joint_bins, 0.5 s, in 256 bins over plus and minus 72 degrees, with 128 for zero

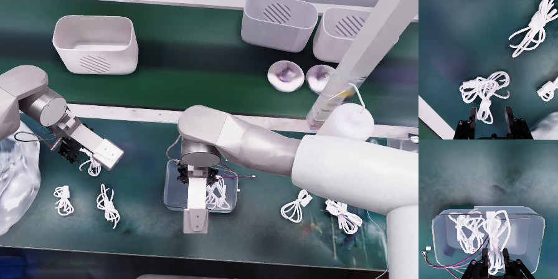R joints 90 7 -114 -76 -2 -23 66, 401 24 71, 0 1 -100, 1 100 1, 20. L joints -96 47 123 -79 -9 -2 -63, 465 307 62, 0 0 -100, -87 49 0, 43. Camera 160 10 868, 40 -1 -91, 6 -100 3

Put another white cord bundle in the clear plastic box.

128 126 128 130 129 128 128 30 125 127 132 128 126 128 130 157
